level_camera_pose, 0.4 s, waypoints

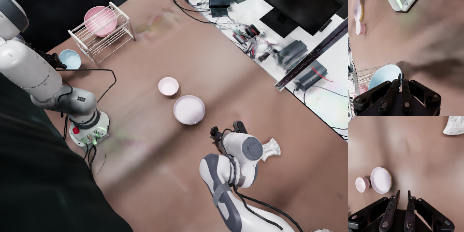R 192 905 184, -14 95 27, 41 31 -86, 26. L -640 949 622, 51 85 15, -78 53 -33, 6. Camera 1053, 0 95 32, 100 0 0
R548726296486595527541531414026 L340737405551585515422553467006

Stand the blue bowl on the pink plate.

L347726403553585492415553503000
